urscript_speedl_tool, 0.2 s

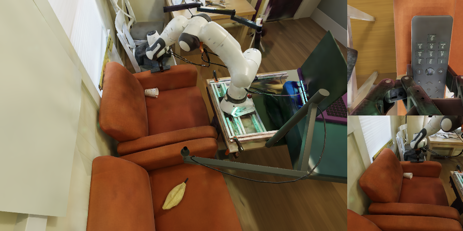R -99 1059 1172, 16 99 2, 14 -1 -99, 46. Camera 1278, 0 84 54, 100 0 0

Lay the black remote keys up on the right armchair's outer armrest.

speedl(in_tool([0.003, 0.000, -0.010, 0.04, -0.01, 0.01]), a=5)
rq_move(22)
